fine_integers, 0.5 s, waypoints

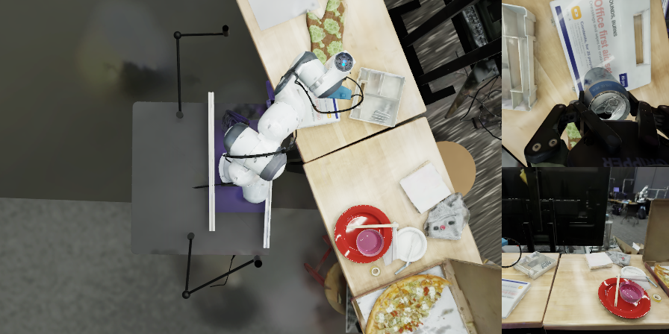R 288 379 117, 0 0 -100, -100 7 0, 67. Camera -68 25 1988, 3 -1 -100, 100 1 3
28790,37937,11726,21453,-22938,41,6718

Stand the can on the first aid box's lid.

28784,38053,11636,21441,-22922,-14,8829
